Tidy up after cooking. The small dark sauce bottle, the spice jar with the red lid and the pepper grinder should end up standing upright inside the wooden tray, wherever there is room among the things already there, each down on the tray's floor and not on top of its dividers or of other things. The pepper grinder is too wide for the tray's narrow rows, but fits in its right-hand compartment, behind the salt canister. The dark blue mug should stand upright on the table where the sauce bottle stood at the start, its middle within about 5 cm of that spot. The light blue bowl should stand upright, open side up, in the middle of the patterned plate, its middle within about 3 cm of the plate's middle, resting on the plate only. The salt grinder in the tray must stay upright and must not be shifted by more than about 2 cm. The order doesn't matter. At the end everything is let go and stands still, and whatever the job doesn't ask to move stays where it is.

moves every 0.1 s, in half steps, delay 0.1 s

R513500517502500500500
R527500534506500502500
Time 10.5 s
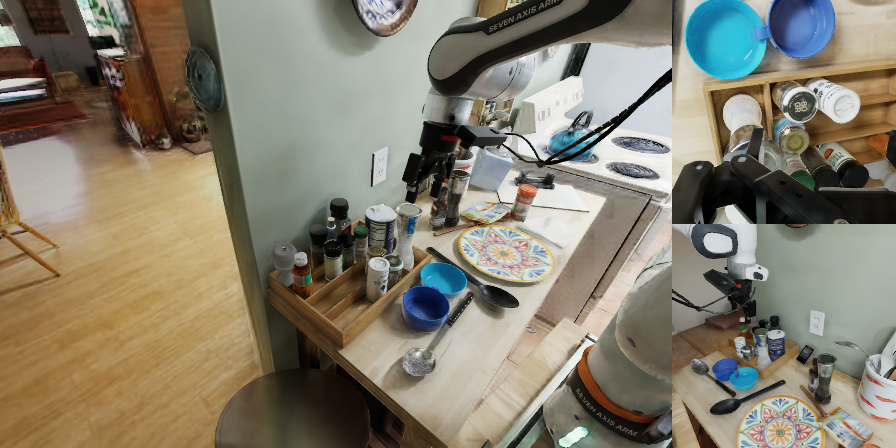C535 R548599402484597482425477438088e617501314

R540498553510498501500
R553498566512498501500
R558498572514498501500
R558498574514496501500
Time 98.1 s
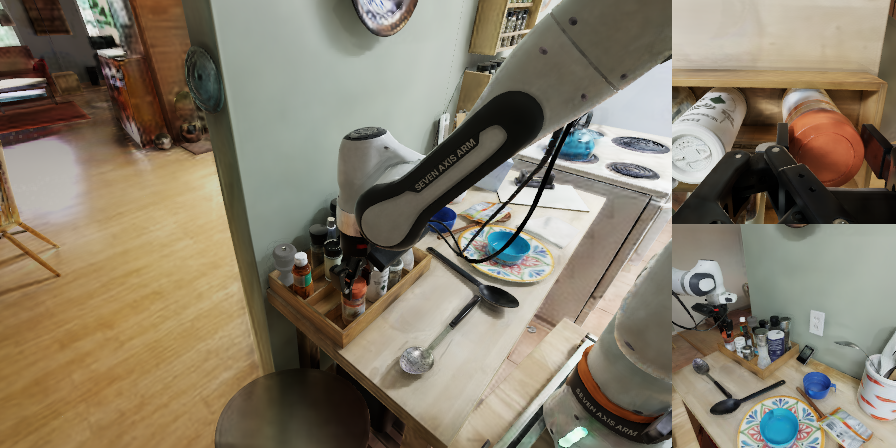C535 R511636372500600501430500429056e596503323

R494506500
R494506500
R496506500
R498508498
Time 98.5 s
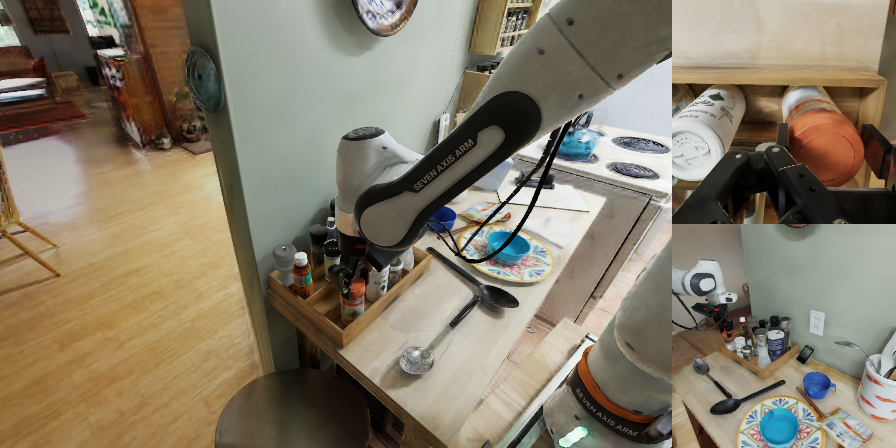C535 R511636373499600501429500429056e596503323

R500508498
R502506498
R502506498
R502506498
R502506498
R502506498
R502506498
R502506498498500498529
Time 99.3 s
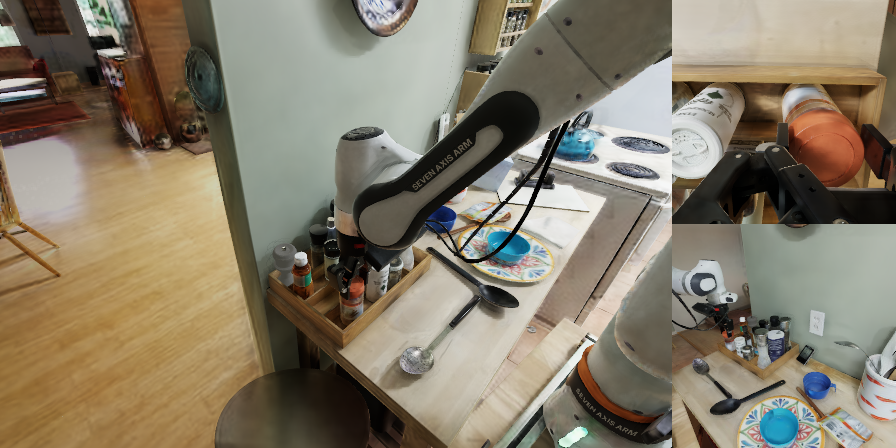C535 R510636373499600501429500429056e596503324

R502506498498500498529
R502506498498500498529
R502500500498500498520
R500474502500500500511
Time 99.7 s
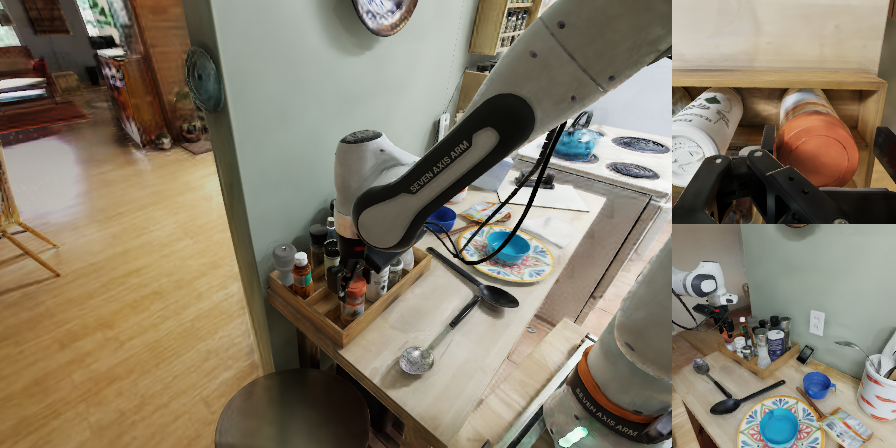C535 R510637372500600500429500429079e595504324

R500452502
R508420499
R515394493
R529382480
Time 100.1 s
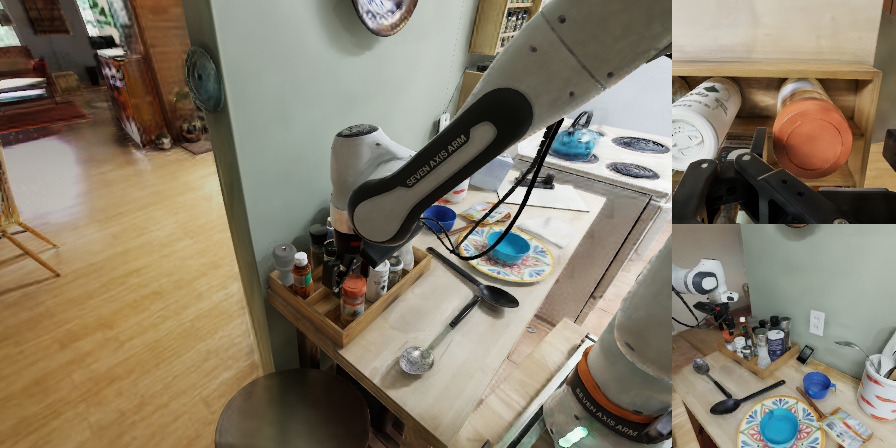C535 R509633373500600500429500429085e596503323

R540380469
R543402463
R545424458
R537454463
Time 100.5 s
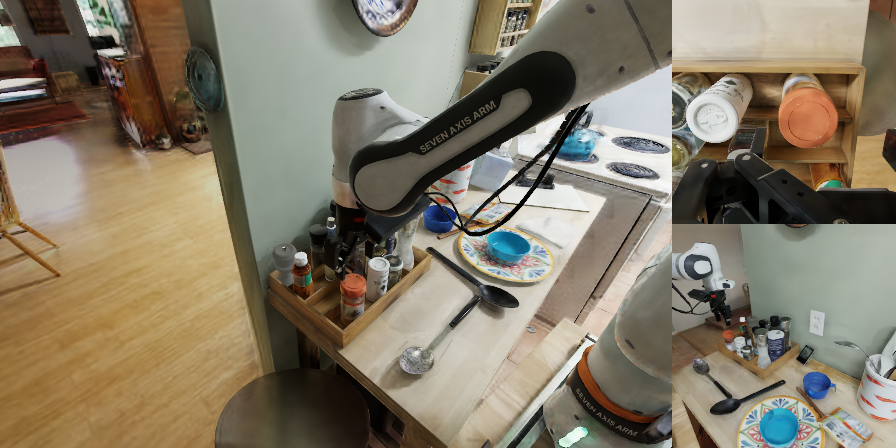C535 R511619372501600502429502430085e602502315

R532476469
R526488476
R525492480494498502500
R521492480494498502500
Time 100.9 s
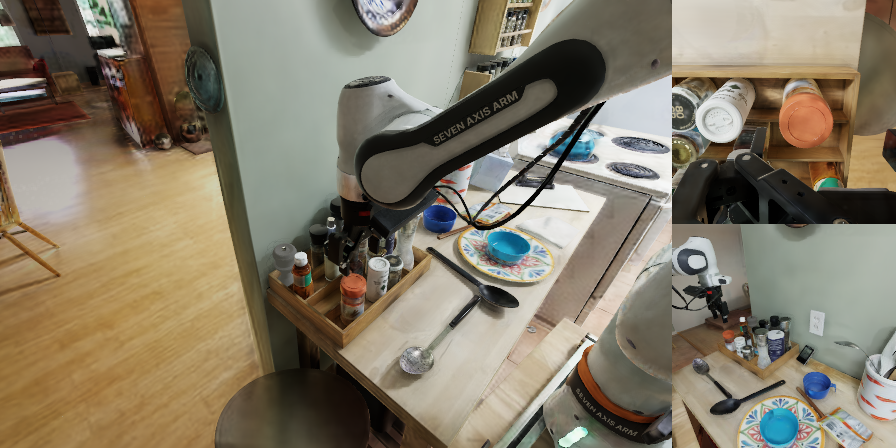C535 R512616370501600502429502430085e605502311

R521490480494498502500
R517488483
R513490487
R507492491
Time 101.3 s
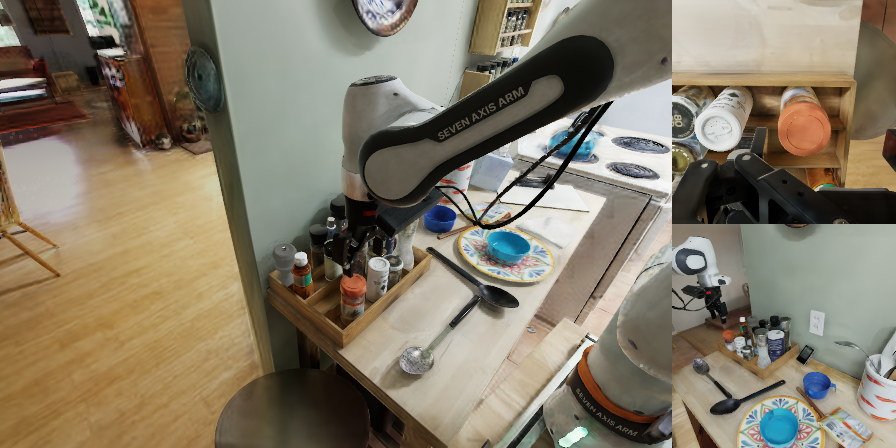C535 R514615369500600500429500430085e607502310

R504498498
hold
R498504502
R496504502
